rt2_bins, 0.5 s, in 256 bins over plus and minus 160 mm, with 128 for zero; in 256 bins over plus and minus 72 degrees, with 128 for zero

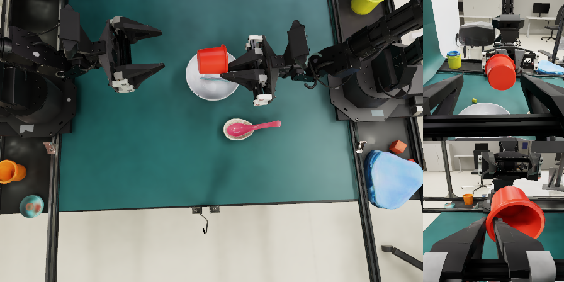R -19 -54 214, -4 99 12, 100 4 -1, 6. L 17 86 258, 7 -99 12, -100 -6 4, 68. Camera -276 -12 764, 19 -1 -98, -5 -100 0

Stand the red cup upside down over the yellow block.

0 138 125 131 141 128 125 255 133 105 125 119 126 131 0
